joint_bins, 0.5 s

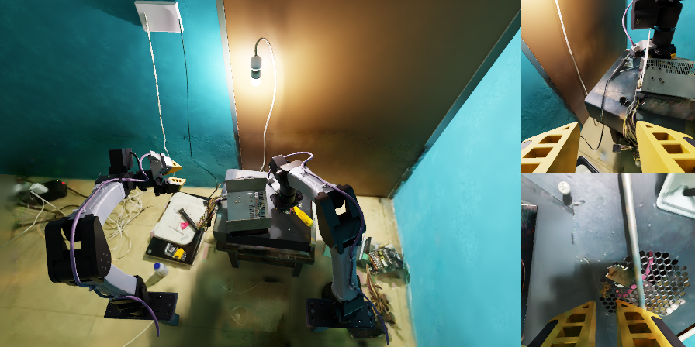R joints 26 121 87 -57 0 -4, 349 -139 17, -1 0 -100, 51 -86 0, 13. L joints 9 91 58 -19 65 52, 372 222 184, 42 -85 -33, -91 -42 -6, 45. Camera -128 -43 961, 56 0 -83, 3 -100 2

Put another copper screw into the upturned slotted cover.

128 133 129 127 128 128 35 128 128 128 128 128 128 124
